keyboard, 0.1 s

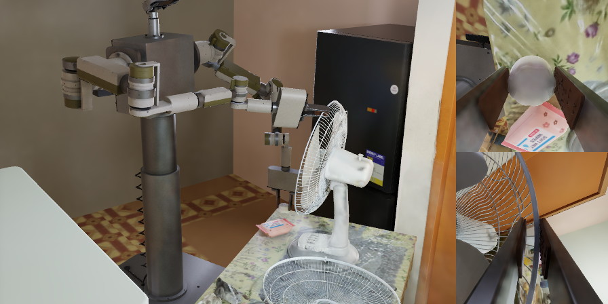R 325 475 1696, 99 11 9, 14 -89 -43, 12. L 239 982 2019, 0 100 -1, 90 -1 -44, 46. Camera 1042, 0 34 94, 100 0 0

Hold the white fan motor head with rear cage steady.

R> x12 L> f6 x45
